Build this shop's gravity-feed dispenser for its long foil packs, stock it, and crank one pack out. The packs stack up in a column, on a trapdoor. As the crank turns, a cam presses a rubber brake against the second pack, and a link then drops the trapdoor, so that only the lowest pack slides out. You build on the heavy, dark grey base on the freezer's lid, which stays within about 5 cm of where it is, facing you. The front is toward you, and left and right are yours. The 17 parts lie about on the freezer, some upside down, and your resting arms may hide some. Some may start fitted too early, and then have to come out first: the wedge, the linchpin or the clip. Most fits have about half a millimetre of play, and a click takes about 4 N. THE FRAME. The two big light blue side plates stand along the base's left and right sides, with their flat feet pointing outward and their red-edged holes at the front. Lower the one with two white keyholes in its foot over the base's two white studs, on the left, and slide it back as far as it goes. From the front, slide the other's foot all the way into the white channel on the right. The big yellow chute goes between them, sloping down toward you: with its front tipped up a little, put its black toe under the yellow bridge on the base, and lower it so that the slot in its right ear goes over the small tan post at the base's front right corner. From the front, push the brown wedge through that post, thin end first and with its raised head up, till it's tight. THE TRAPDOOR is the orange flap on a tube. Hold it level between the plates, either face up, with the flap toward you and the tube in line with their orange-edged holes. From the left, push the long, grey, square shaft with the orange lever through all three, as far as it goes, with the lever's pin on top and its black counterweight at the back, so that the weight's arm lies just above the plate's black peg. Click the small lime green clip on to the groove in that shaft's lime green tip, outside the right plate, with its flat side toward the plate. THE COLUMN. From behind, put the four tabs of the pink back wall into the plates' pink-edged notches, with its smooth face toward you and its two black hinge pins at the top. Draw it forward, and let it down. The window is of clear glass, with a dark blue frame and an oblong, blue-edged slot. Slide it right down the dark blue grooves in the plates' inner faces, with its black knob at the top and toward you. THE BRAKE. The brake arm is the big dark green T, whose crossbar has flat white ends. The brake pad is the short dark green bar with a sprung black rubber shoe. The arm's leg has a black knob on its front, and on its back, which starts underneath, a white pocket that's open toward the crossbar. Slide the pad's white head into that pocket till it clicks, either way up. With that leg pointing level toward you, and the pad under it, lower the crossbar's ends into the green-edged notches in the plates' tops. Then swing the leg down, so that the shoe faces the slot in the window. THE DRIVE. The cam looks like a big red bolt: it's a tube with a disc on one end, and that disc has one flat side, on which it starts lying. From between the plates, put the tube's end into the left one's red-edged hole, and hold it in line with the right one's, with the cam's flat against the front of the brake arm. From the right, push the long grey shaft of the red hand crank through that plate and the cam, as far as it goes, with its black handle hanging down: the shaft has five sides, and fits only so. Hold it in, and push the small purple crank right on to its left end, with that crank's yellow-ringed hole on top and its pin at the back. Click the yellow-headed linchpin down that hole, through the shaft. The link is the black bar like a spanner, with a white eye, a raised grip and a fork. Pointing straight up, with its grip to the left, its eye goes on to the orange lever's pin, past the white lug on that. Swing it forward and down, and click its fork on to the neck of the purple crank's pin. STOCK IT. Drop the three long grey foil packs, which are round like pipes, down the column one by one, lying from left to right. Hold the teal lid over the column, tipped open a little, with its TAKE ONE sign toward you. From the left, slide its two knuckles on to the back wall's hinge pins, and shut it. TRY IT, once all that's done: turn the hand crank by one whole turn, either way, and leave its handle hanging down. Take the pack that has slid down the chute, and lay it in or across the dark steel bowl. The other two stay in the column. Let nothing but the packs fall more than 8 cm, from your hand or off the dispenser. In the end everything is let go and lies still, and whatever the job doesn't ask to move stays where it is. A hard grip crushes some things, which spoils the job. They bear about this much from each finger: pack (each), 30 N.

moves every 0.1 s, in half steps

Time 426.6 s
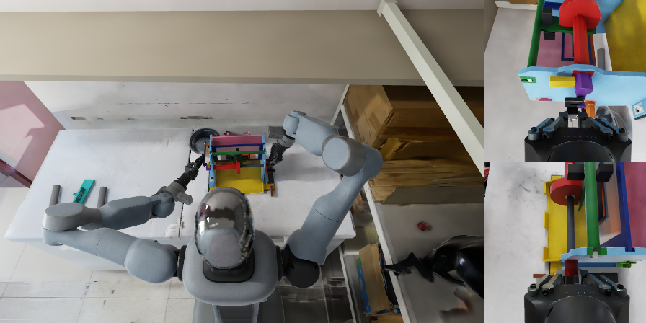C556 R529754415473596501496498600022e571635340 L450753427547508588499600491016e353694319

L500510500510502501490
L500510500510500501490
L500510500510500501490
L500510502508500501490
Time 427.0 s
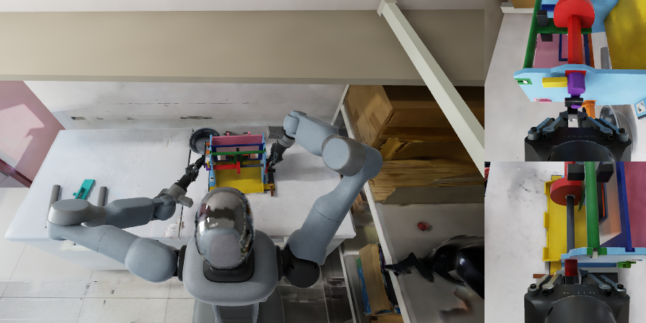C556 R529754415473596501496498600022e571635340 L450754427547502588499600499016e354695323

L500508502508500501490
L502508502508500501490e504518515
L502506502e501514506
L500504500
